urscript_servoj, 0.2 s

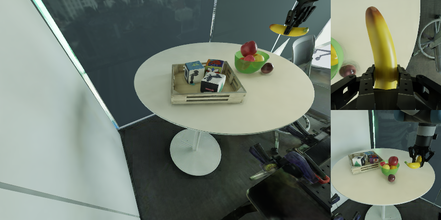R joints -221 -62 80 -108 -90 -35, 598 -335 166, 0 0 -100, -9 -100 0, 33. Camera 218 511 379, 66 -24 -72, -42 -90 -9
servoj([-3.8497, -1.0872, 1.3923, -1.8793, -1.5704, -0.6173])
rq_move(156)

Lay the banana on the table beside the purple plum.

servoj([-3.8571, -0.9969, 1.5478, -2.1169, -1.5728, -0.7343])
rq_move(254)
